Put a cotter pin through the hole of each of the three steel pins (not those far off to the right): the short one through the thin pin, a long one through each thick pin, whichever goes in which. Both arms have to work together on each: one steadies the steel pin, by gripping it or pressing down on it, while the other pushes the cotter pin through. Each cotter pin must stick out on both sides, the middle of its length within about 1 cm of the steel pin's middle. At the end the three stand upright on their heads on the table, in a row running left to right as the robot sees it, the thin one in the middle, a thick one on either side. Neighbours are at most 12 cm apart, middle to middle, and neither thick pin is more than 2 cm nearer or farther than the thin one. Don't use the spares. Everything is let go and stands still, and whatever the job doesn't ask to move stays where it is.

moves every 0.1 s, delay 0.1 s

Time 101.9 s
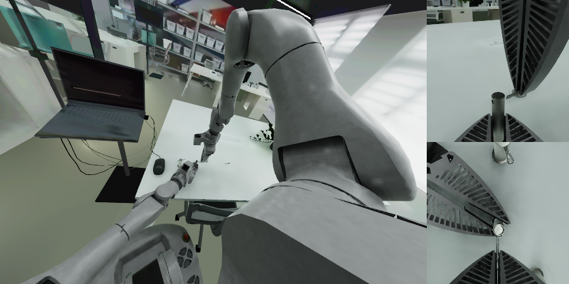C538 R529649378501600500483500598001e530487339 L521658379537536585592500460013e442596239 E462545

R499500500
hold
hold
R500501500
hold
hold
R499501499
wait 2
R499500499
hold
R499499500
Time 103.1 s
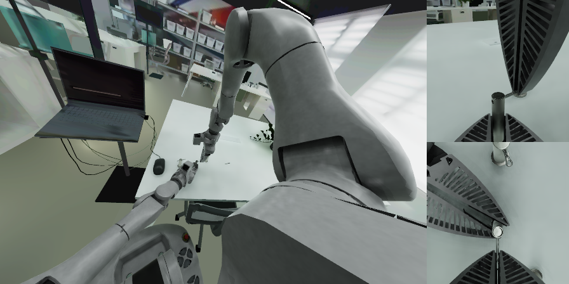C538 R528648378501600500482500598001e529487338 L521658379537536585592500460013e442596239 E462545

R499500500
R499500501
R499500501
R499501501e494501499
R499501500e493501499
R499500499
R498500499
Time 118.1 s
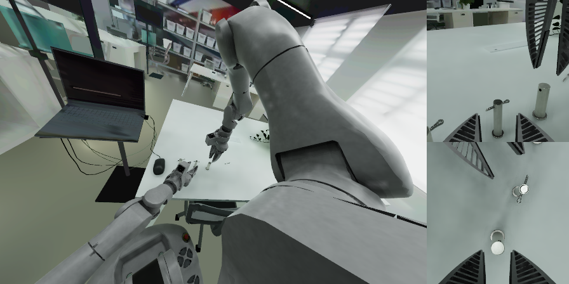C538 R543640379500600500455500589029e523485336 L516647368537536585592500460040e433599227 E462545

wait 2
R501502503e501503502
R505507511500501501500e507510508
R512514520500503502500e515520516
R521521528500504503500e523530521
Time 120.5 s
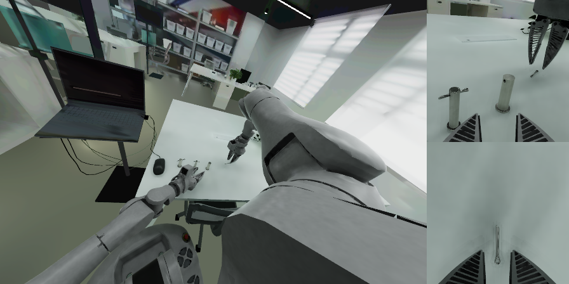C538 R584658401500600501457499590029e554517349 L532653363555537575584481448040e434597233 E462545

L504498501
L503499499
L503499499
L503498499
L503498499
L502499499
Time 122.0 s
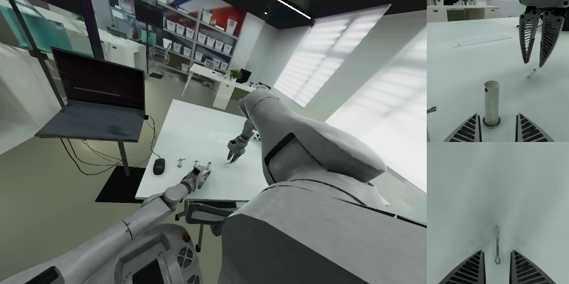C538 R584658401500600501457499590029e554517349 L540654372548536580586499449040e442593245 E462545

L497500502
L497501501
L497501501
L497502501
L498502501
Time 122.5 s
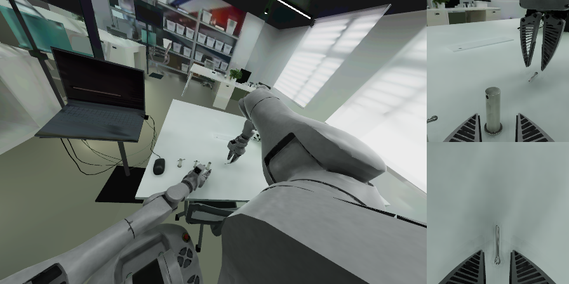C538 R584658401500600501457499590029e554517349 L540654372548536580586500449040e442593245 E462545

L498501501
hold
hold
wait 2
R500503500500500499486 L502501504
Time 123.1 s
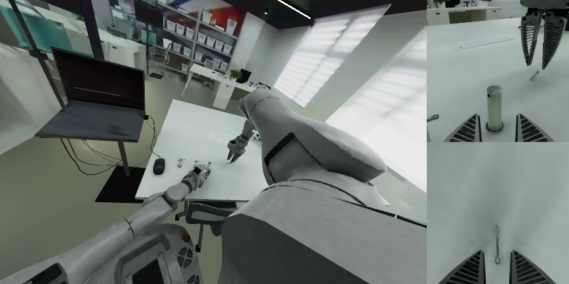C538 R584658401500600501457499590029e554518349 L539654372547536580586500449040e443593246 E462545

R500505500500500499486 L503503507
R501505501500500499492 L504502508
R501505501 L505500507
R501505501 L505500506
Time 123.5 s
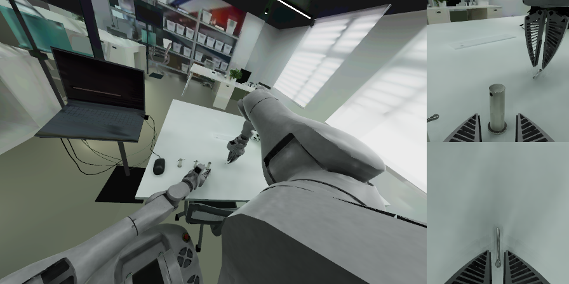C538 R584659401501600500457500590014e554519349 L540656375547537580586501450040e445592248 E462545

R501504501 L505500506
R501504502 L504500505
R501504501 L504499505
R502503501 L504500504
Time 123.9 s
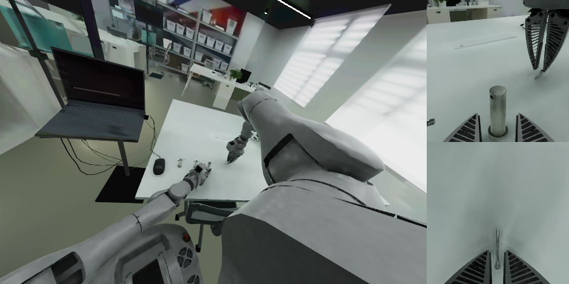C538 R584661401501600500457500590014e554520349 L541657377547537580586501450040e447591250 E462545

R501503501 L504500504
R501503501 L504499504
R501503501 L503499503
R501502502 L503499503
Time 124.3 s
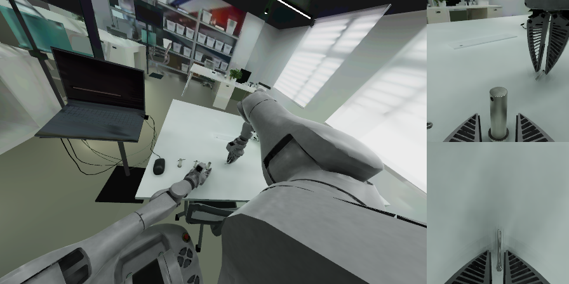C538 R584662400501600500457501590014e554520349 L541657378547537580586501450040e448590251 E462545

R501502502 L503499503
R501502502 L503499503
R501502502 L503499502
R501502502 L503499502
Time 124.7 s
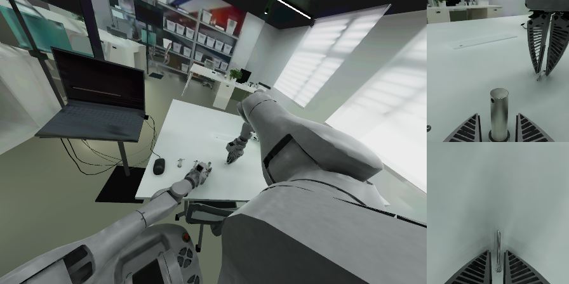C538 R584662401501600500457500590014e554521349 L542658379547537580586501450040e450589252 E462545

R501502501 L503499502
R501502501 L503499502
R501502501 L503499502
R501502501 L503499502
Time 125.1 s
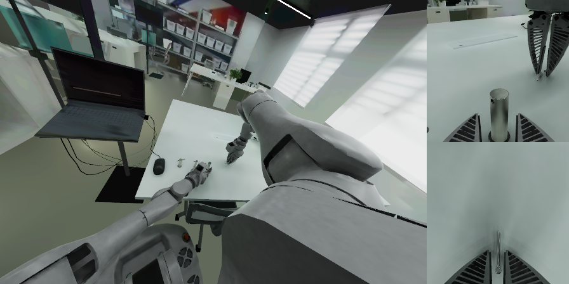C538 R584663401501600500457500590014e554521349 L542658380547537580586501450040e451589253 E462545

R501502502 L502499502
R501502502 L502499503
R502501501 L502499502
L503498501500501499460
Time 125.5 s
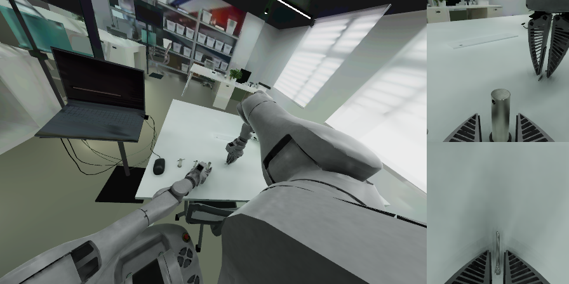C538 R583663401501600500457500590014e554522349 L542658381547537580586501450040e451588254 E462545

L502498500500501499460
L501498500500500499479
L502498500500500499481
L502498500500500499481
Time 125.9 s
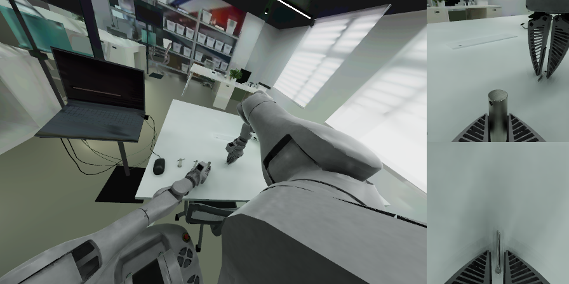C538 R584663401501600500457500590014e554522349 L543658381547536580586500449019e452588254 E462545

L501499500500500499481
hold
hold
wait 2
R500501501500500500485
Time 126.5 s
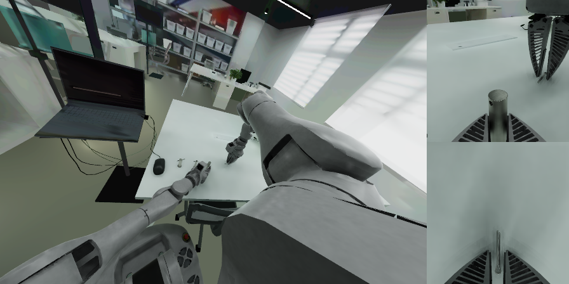C538 R584663401501600500457500590014e555522349 L543658381547536580586500449019e452588254 E462545

R500501501500500500485
hold
hold
hold
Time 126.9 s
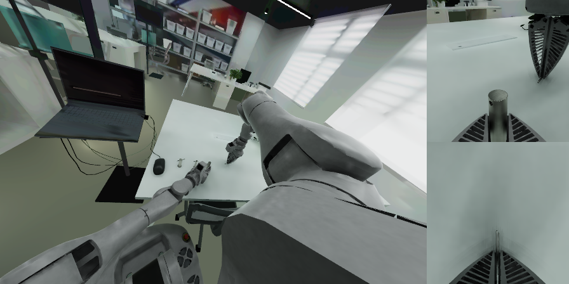C538 R584663401501600500457500590002e554520349 L543658381547536580586500449019e452588254 E462545

R500480500
R500460500
R496468503
R494488504
R497497500
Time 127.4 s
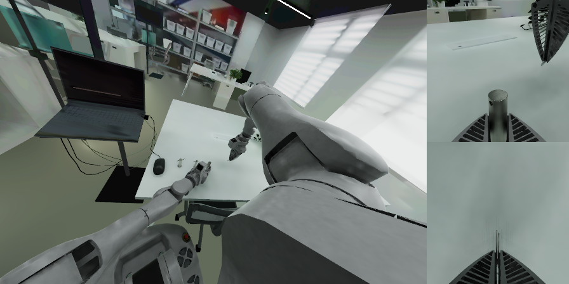C538 R584654401501600500458500591002e553515349 L543658381547536580586500449019e452588254 E462545

R498498499
R499498499
R499499500
hold
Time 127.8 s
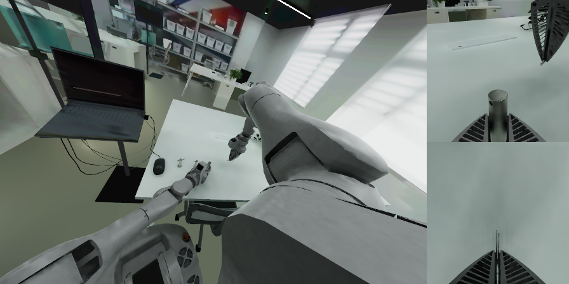C538 R584654401501600500457500590002e552514349 L543658381547536580586500449019e452588254 E462545

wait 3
R497499500500502500497e498497500
R489499501502506501497e494490499
R477499500504511502497e490480498
R468497494503514502497e486471496
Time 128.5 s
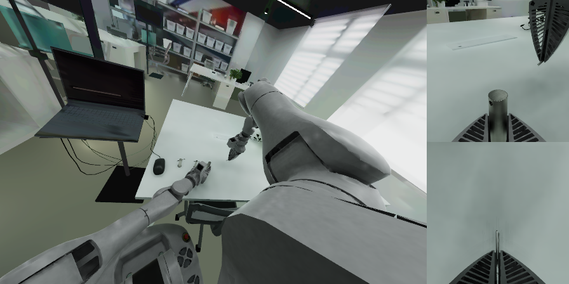C538 R580654400499600502464498593002e550510348 L543658381547536580586500449019e452588254 E462545

R460494486502514502497e485465493
R457493476500512501497e484461491
R458490467499509499497e485460488
R463489464498506498497e487463487
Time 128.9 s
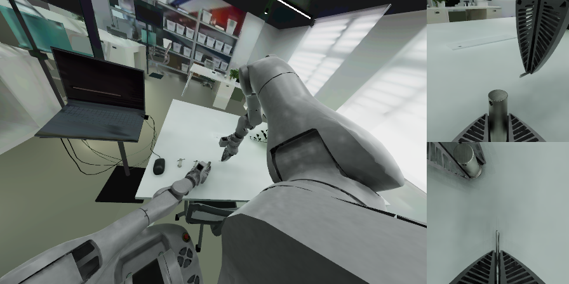C538 R563652389498600502481498598002e545498345 L543658381547536580586500449019e452588254 E462545

R472488468498504498497e490470488
R484491480e494481492
R494496492e497491496
R499499498
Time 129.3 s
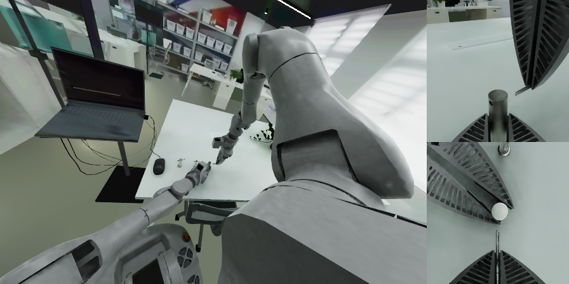C538 R555649380500600500484500599002e542489342 L543658381547536580586500449019e452588254 E462545

hold
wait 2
R499501500
R498500500
R498500501500500499497
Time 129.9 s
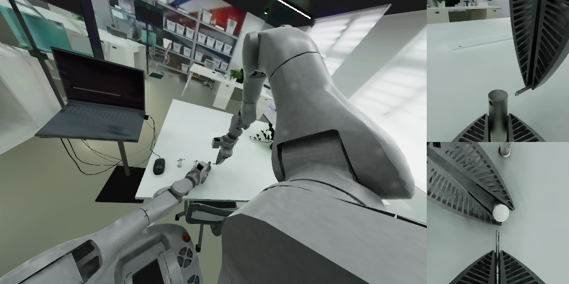C538 R555649380500600500484500599002e542488342 L543658381547536580586500449019e452588254 E462545

R497500501
R498500500
R499500500
R498500500
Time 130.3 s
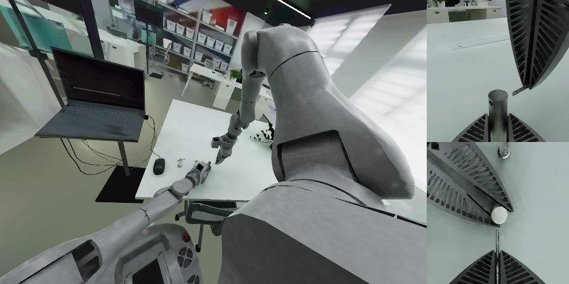C538 R555649381501600500484500599002e541488341 L543658381547536580586500449019e452588254 E462545

R497499501
R496499501
R497500501
hold
hold
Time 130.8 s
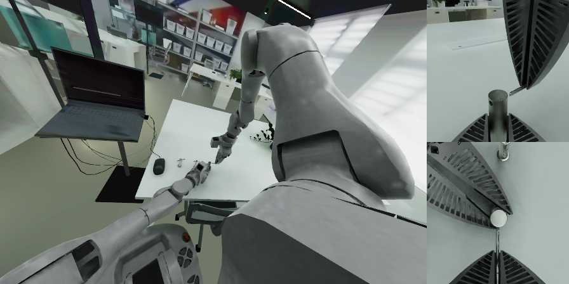C538 R554649381501600500484500599002e541488341 L543658381547536580586500449019e452588254 E462545

hold
R499500500
R498500500
R497500500
R498500500
R499499499
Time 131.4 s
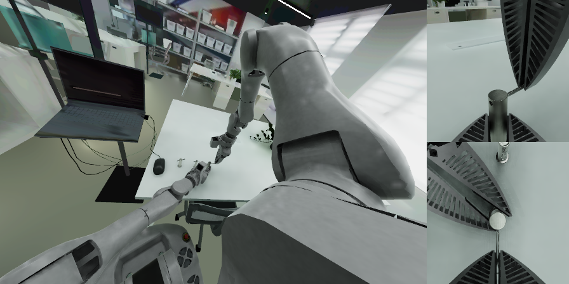C538 R553649381501600500484500599002e540488341 L543658381547536580586500449019e452588254 E462545

hold
hold
R499500500
hold
R499501500
hold
hold
R499500499
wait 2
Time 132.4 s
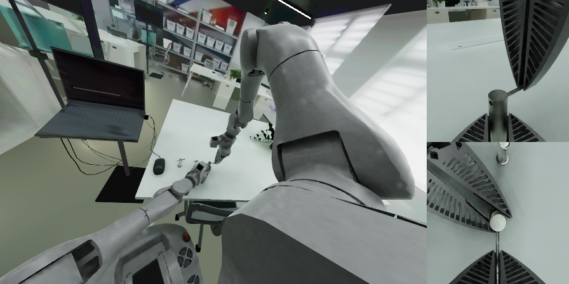C538 R552648380501600500484500599002e540488341 L543658381547536580586500449019e452588254 E462545

R498499500
hold
R498499501
R498500501
R498501501
R498501501
R498501500
R500501499
R499500499
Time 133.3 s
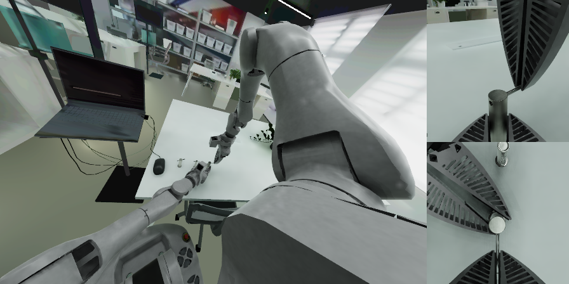C538 R552648381501600500484500599002e540488341 L543658381547536580586500449019e452588254 E462545

R498500499
R498500499
R498500499
R498500499
R498500499
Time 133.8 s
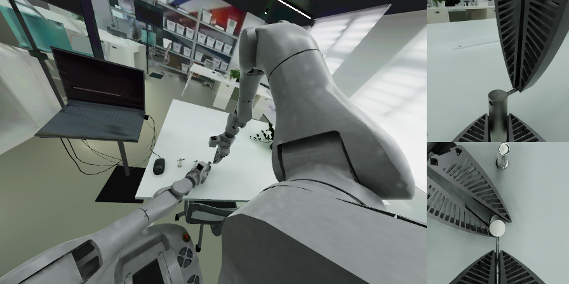C538 R551648381501600500484500599002e539488341 L543658381547536580586500449019e452588254 E462545

hold
R499500499
R498500499
R497500499
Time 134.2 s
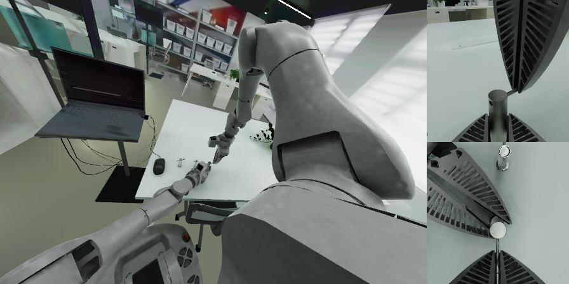C538 R550648380501600500484500599002e539488341 L543658381547536580586500449019e452588254 E462545

R497500499
R498499500
R498499500
R499500499
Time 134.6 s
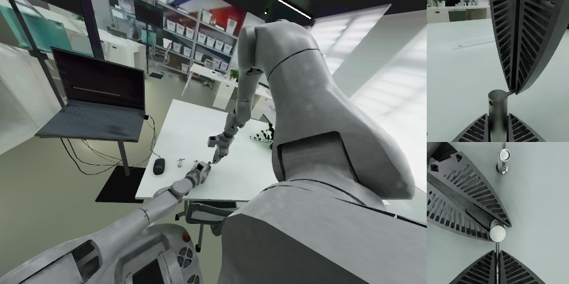C538 R549648380501600500484500599002e538487341 L543658381547536580586500449019e452588254 E462545

R499500499
R498500499
R497500499
R497500499
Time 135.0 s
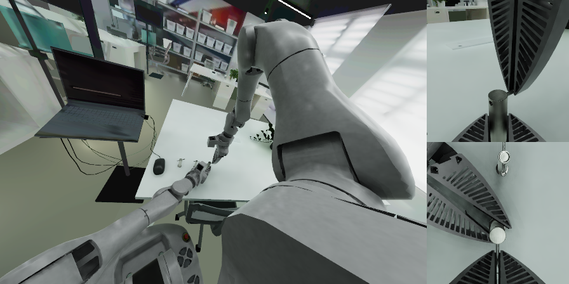C538 R548649380501600500484500599002e538487341 L543658381547536580586500449019e452588254 E462545

R497500499
R497500499
R500500500
R500500500
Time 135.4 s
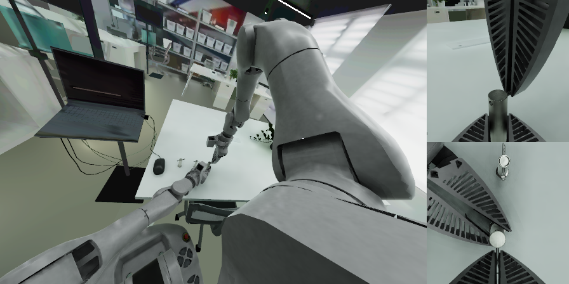C538 R548649380501600500484500599002e537487341 L543658381547536580586500449019e452588254 E462545

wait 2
R500500500500500500514
R500500500500500500509
R506501501500500500507
R512502502 L499502499
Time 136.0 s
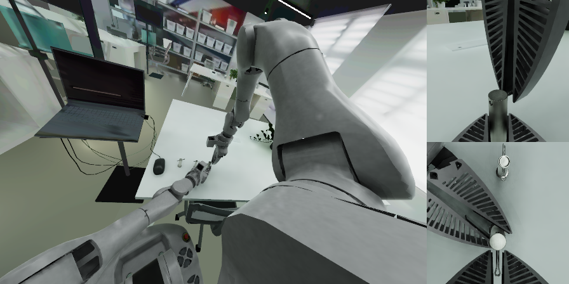C538 R548649380501600500484500599010e538488341 L543657381548536580586500449019e452588254 E462545

R517503502 L499502499
R516503502 L499503499
R516503502 L499503499
R516503503 L499503500
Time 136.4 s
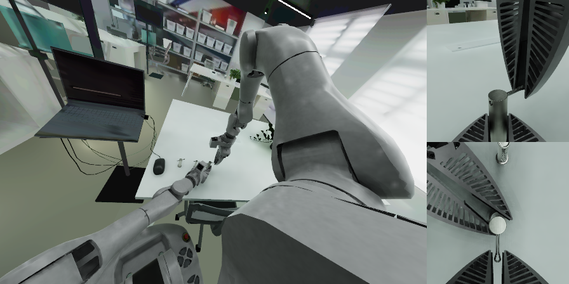C538 R554650381501600500484500599010e541489342 L543657381548536580586500449019e452588254 E462545

R512503502
R506502500
R502501500
R501500500500500500489
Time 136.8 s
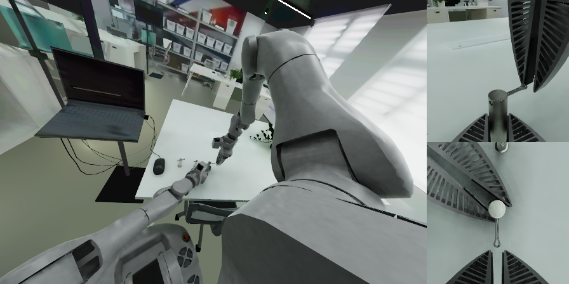C538 R556650382501600500484500599010e542490342 L543658381547536580586500449019e452588254 E462545

R501500500500500500489
R497500499
R494500498
R491500498
